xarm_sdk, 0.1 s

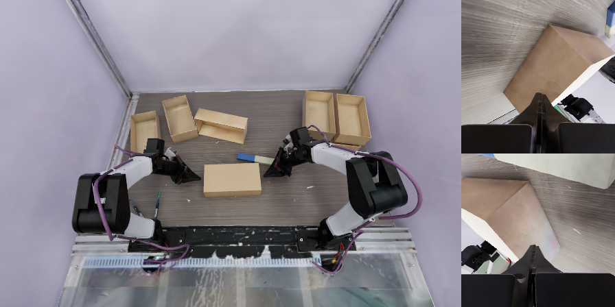R 245 -111 51, 9 65 -75, -36 -68 -64, 0. L 233 169 56, 19 -67 -72, 55 -54 64, 0. Camera -113 16 856, 49 2 -87, 0 -100 -3
right.set_servo_cartesian([245.4, -110.6, 51.2, -139.8, 10.1, -19.3])
right.set_gripper_position(0)
left.set_servo_cartesian([232.9, 168.5, 55.8, 138.4, 15.2, 32.6])
left.set_gripper_position(0)

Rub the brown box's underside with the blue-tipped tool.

right.set_servo_cartesian([265.1, -111.5, 62.9, -133.7, -8.1, -5.9])
left.set_servo_cartesian([235.2, 172.0, 75.0, 138.4, 15.0, 32.2])
